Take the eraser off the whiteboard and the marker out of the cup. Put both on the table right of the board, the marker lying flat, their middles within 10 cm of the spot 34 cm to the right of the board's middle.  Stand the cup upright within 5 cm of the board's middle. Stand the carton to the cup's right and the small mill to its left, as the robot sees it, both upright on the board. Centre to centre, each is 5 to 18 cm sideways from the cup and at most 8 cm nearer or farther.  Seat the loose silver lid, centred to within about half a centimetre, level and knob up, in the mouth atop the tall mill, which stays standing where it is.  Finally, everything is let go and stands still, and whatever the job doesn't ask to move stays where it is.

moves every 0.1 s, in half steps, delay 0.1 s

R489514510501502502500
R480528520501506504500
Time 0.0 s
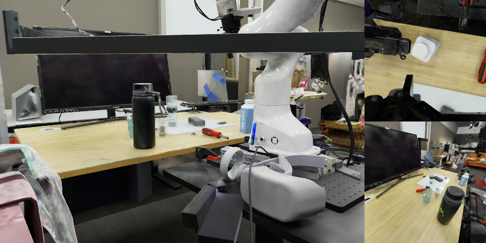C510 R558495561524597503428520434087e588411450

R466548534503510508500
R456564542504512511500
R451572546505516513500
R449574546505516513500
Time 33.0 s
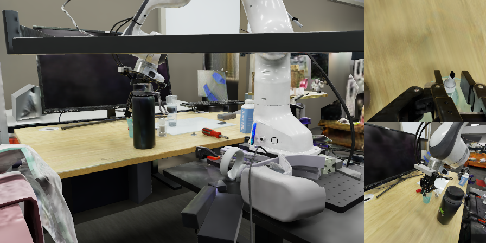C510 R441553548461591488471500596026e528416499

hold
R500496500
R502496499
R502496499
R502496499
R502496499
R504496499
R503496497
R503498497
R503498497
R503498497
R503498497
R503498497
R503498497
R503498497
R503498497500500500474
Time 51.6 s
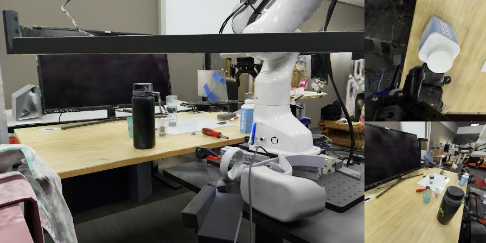C510 R571528573512598513427500568087e603411466

R517500506504506499500e515506499
R516500509504506499500
R514500510504506499500
R514500510502508499500
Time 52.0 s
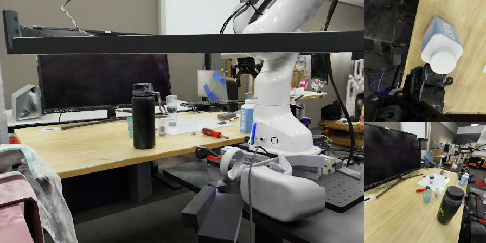C510 R572528573513598514426500567087e604412465

R512502509502508499500
R505500509502506499500
R501498508
R498496507
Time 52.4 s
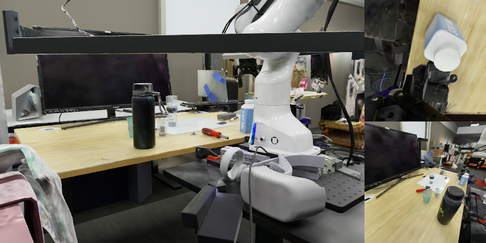C510 R573529573513598514428500569087e605413465

R498496507
R501498504
hold
hold
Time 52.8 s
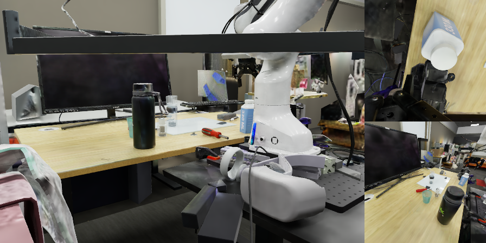C510 R573528574513598515428499570087e605413465

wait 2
R499520498500500500494
R499538496500500500494
R496560495500500500488
R492574495501500502494
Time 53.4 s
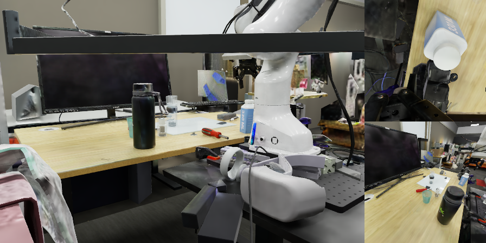C510 R574531574514598514428500570079e604412467

R490562495501500502495
R492556496
R493552498
R494540500501500502460
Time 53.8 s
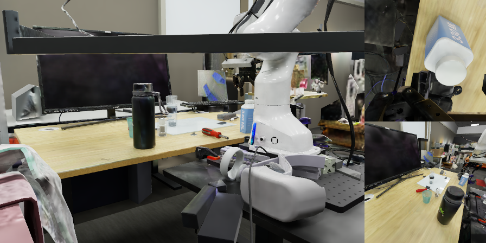C510 R574538573514598514428500570074e600409473

R493530498501500502460
R491518499501500502460
R492512501503500503460
R492508501503500503460
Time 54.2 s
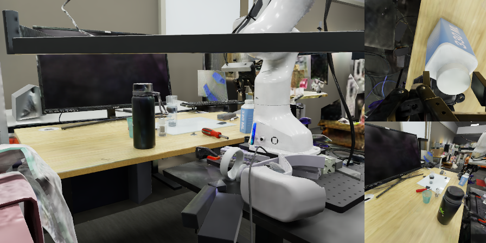C510 R574541573515598513428501570041e598408476

R494508500503500503460
R494508500501500504461
R496508499501500504461
R495508498501500504461
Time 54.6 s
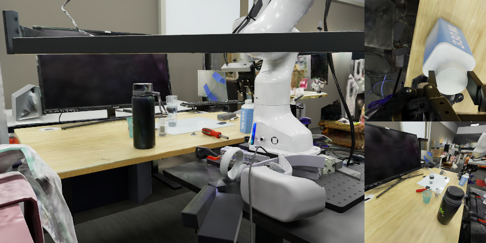C510 R573541573515598514428501570039e598408476

R495508498
R495508498
R495508498
R495508498
R495496498
R495486498
R495466498
R495448498
R495450498
R497456497
R499470496
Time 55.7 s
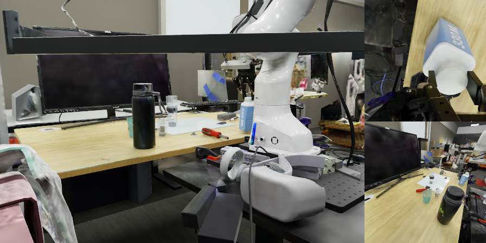C510 R573537574514598515429500570039e600409473

R500478494
R500482494
R502484493
R501486496
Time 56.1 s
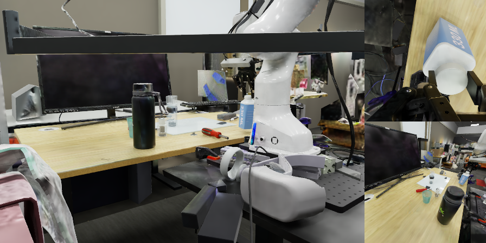C510 R573536573514598515429500571039e602410471

R501490497
R501494497
hold
hold
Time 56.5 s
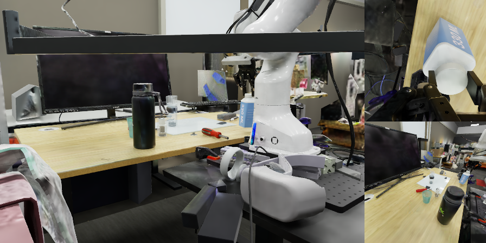C510 R573534573513598514429499570039e602410469

hold
R497504499
R497504499
R497504499
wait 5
R490490508
R482478515
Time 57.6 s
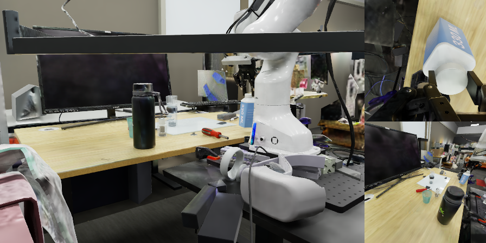C510 R573534573513598514428499570039e602410469

R465478532
R452482549
R444490563
R442498574500502494490
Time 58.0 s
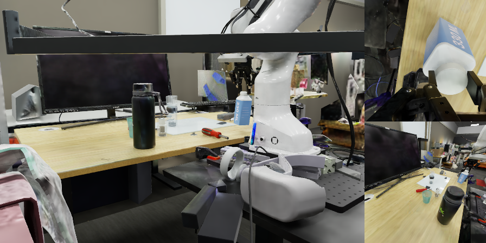C510 R566532576510598514427498569039e600409474

R443504583500502494490
R445508588502504493490
R449508593502504495490
R455508598502504495490
